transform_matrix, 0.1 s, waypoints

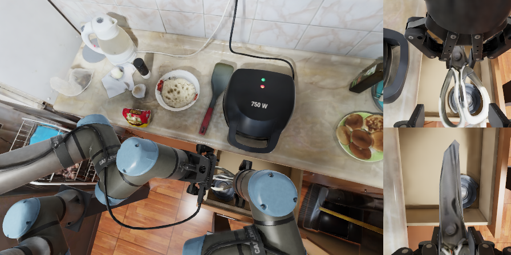R 295 -328 150, 0 7 -100, -100 0 0, 35. L 304 -242 201, 3 -53 -85, -100 -4 -1, 75. Camera 294 -250 814, 22 18 -96, 25 -96 -13
right matrix: 0.000 -1.000 -0.005 0.295 -0.998 -0.001 0.066 -0.328 -0.066 0.005 -0.998 0.150; gripper: 0.035
left matrix: 0.025 -0.999 0.026 0.304 -0.848 -0.035 -0.529 -0.242 0.529 -0.009 -0.848 0.201; gripper: 0.075

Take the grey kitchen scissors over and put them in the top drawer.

right matrix: -0.001 -1.000 -0.002 0.295 -0.998 0.001 0.069 -0.328 -0.069 0.002 -0.998 0.151; gripper: 0.000
left matrix: 0.032 -0.999 0.021 0.304 -0.849 -0.039 -0.527 -0.240 0.527 -0.001 -0.850 0.201
